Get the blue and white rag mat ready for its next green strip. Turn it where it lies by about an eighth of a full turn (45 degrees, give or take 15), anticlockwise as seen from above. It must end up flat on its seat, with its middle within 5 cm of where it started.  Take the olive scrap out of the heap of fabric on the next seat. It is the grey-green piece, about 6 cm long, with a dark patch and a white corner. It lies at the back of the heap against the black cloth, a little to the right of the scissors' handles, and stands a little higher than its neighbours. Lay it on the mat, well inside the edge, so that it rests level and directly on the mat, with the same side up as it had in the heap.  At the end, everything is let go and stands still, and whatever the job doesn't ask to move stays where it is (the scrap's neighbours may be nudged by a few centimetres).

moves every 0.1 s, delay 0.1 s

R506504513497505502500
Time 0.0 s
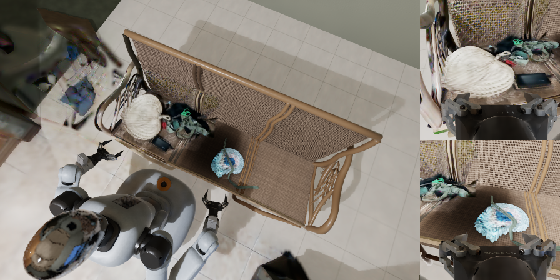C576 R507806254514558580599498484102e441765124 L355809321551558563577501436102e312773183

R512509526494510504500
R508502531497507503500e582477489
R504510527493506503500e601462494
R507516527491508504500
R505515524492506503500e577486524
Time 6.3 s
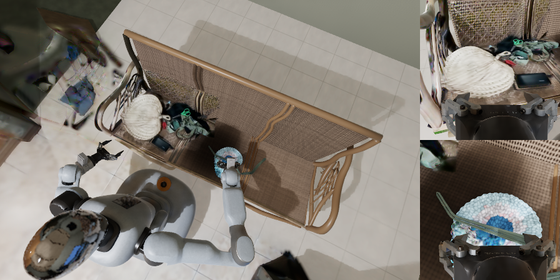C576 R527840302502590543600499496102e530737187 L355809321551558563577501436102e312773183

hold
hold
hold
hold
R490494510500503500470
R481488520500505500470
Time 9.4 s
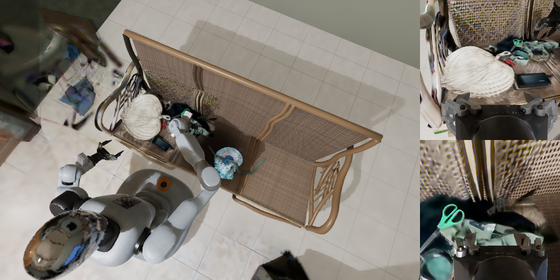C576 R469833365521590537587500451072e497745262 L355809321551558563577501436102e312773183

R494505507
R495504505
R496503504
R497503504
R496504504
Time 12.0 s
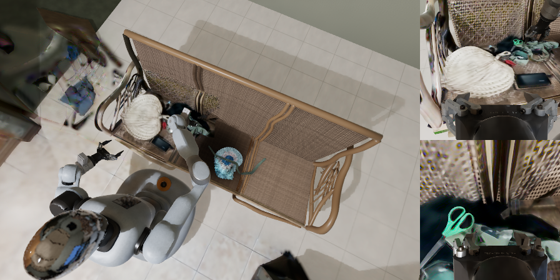C576 R466843373521590537587500450067e485749268 L355809321551558563577501436102e312773183

R501501500500501500469
R501501499500501500488
R500501500500500500491
R499501500500500500491
R500501500500500500491
R500494500
R500486500
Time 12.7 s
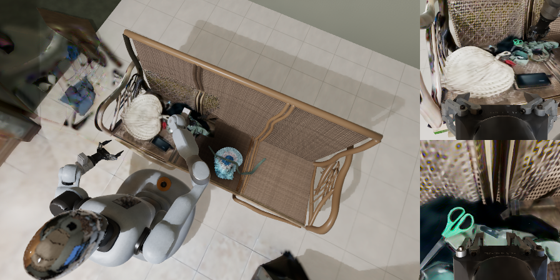C576 R466843373522590537587500450041e486749268 L355809321551558563577501436102e312773183

R499472501
R499461503
R499472505
R499487504
R500496502
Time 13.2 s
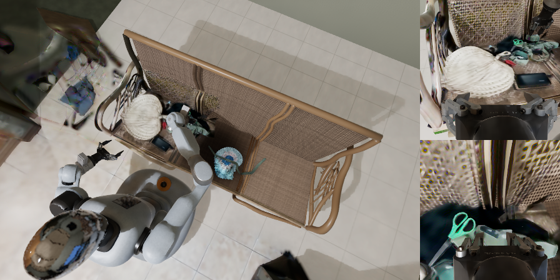C576 R466833373522590537587500450041e489745268 L355809321551558563577501436102e312773183

R500497502
R500497502
R500497502
R500497501
R500498501
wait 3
R509497489
R519495477
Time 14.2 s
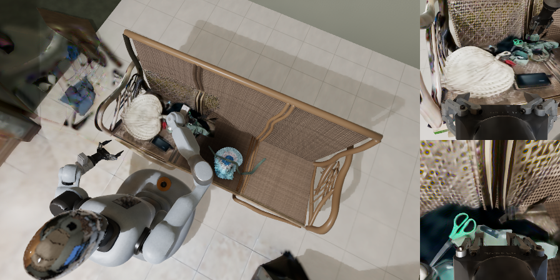C576 R466832372522590537587500450041e490745266 L355809321551558563577501436102e312773183

R523495473
R520496473
R518496472
R521497470
R512499481
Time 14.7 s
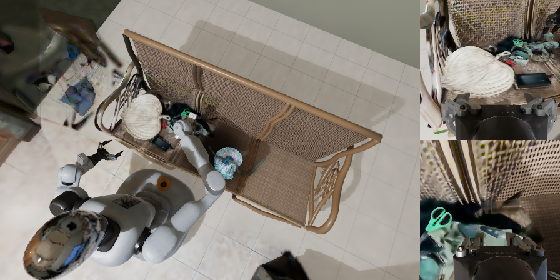C576 R478829360522590537586500450041e504744256 L355809321551558563577501436102e312773183

R512500480
R516500475
R524500469
R513501480
R511502480
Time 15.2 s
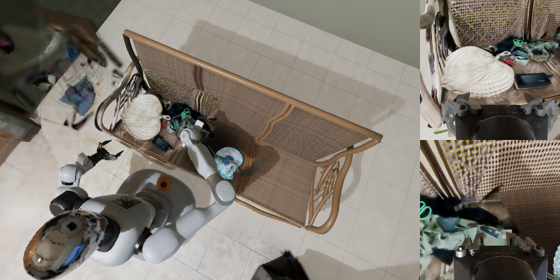C576 R487828349522590537586500450041e514742245 L355809321551558563577501436102e312773183

R516501475
R524502469
R513502480
R512503479
R516503474
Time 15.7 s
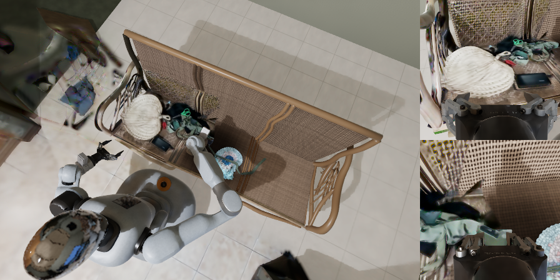C576 R495828338522590538586500450041e521740234 L355809321551558563577501436102e312773183

R524504468
R513503480
R513503480
R516504475
R524506467
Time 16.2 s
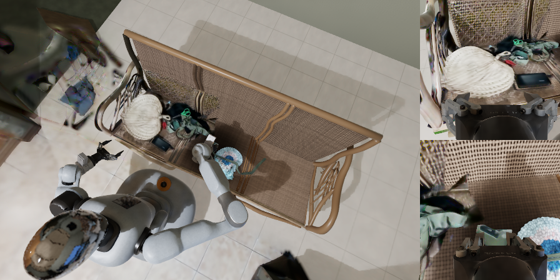C576 R504828328522590538587500450041e526738222 L355809321551558563577501436102e312773183

R513505478e506500477
R512505479e504501478
R515505475
R524507468
R514506480
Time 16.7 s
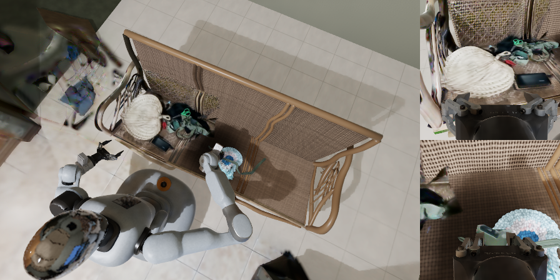C576 R514829316522590538587500450041e530737209 L355809321551558563577501436102e312773183

R513508479
R515509475
R520511471
R515512476
R512512480
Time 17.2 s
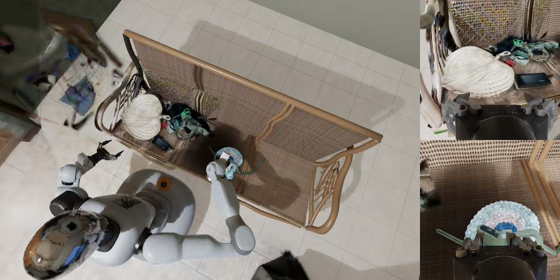C576 R523832305522590538587500450040e531734197 L355809321551558563577501436102e312773183

R510512482
R507510486
R505510489
R504509491
R504509492
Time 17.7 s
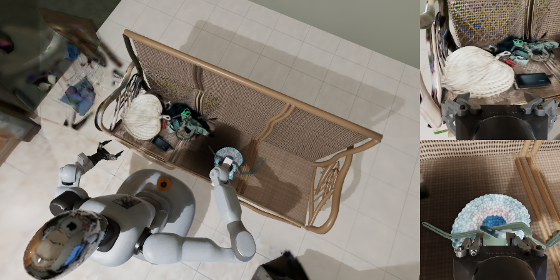C576 R527836299521590538587500450040e531733192 L355809321551558563577501436102e312773183

R504508493
R504508494
R504508494
R503508495
R502508496
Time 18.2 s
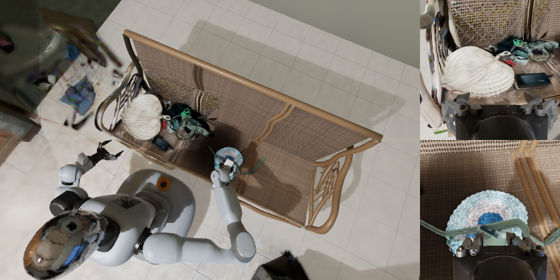C576 R528839298521590538587500450040e531733191 L355809321551558563577501436102e312773183

R501506497
R500504498
R500503499
R500502499
R500502498
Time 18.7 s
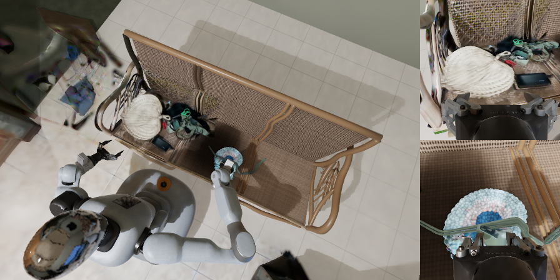C576 R528840297522590537587500450040e531733191 L355809321551558563577501436102e312773183

hold
hold
hold
hold
R500500500500500500540
R500500500500500500540
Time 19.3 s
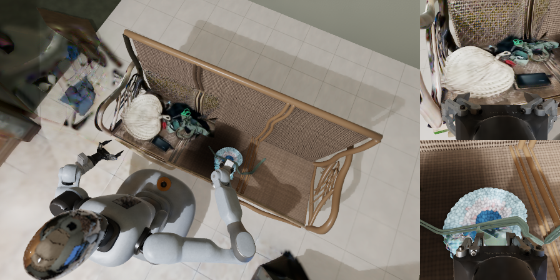C576 R528841297522590537587500450045e531733191 L355809321551558563577501436102e312773183

R500500500500500500533
R500500500500500500514
hold
hold
hold
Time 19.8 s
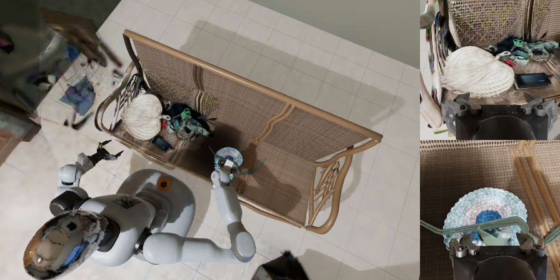C576 R528841297522590537587500450081e531733190 L355809321551558563577501436102e312773183

hold
R498490496
R495480492
R491462489
R487451486
R487448486
R487451487
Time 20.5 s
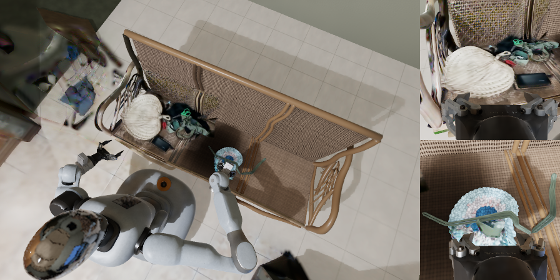C576 R525827290522591536586499449081e531728183 L355809321551558563577501436102e312773183

R492469494
R497487502
R499497502
R499498501
R499498501
R499498502
R500499501
hold
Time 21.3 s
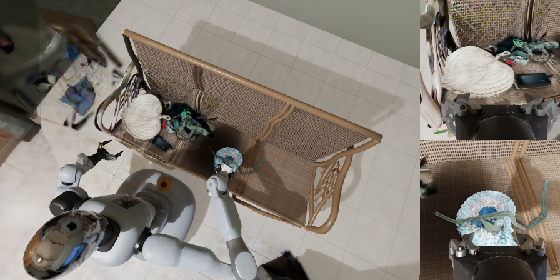C576 R523817287522590537587500450081e530724177 L355809321551558563577501436102e312773183

hold
hold
hold
hold
hold
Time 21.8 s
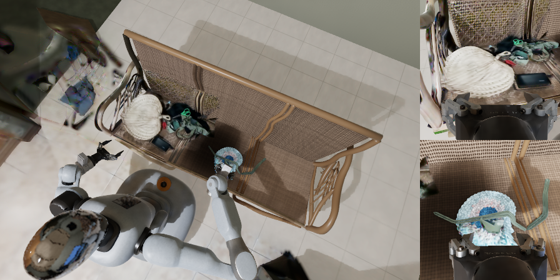C576 R523817287522590537587500450081e530724177 L355809321551558563577501436102e312773183

hold
hold
hold
hold
hold
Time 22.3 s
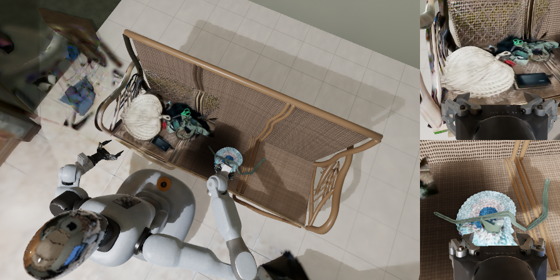C576 R523817287522590537587500450081e530724177 L355809321551558563577501436102e312773183

hold
hold
hold
hold
hold
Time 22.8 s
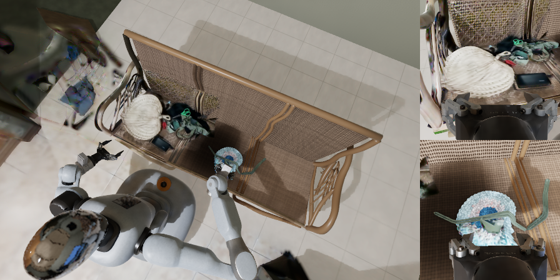C576 R523817287522590537587500450081e530724177 L355809321551558563577501436102e312773183

done
